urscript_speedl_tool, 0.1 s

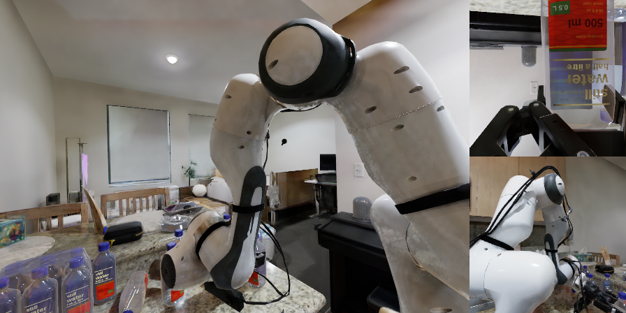R 63 339 651, 63 27 73, -76 2 65, 61. Camera 455, 0 0 100, 100 3 0

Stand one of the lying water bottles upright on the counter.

speedl(in_tool([0.013, 0.000, 0.002, -0.02, 0.02, 0.02]), a=5)
rq_move(194)
